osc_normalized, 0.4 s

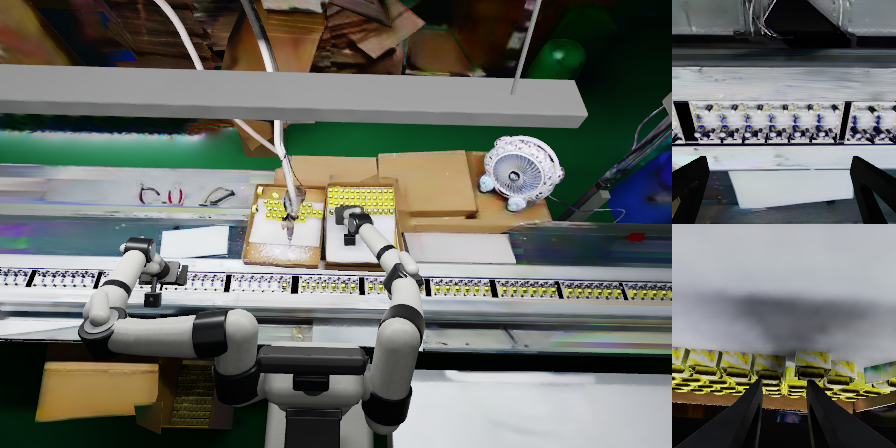R 636 -89 30, 64 -5 -77, -1 100 -7, 28. L 308 479 119, 0 1 -100, -1 100 1, 89. Camera -111 -29 1288, 48 -1 -88, 2 -100 2

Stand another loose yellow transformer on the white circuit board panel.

[-0.085, 0.017, 0.000, 0.012, 0.035, 0.010, 0.37, 0.000, 0.000, 0.000, 0.000, 0.000, 0.000, -0.98]
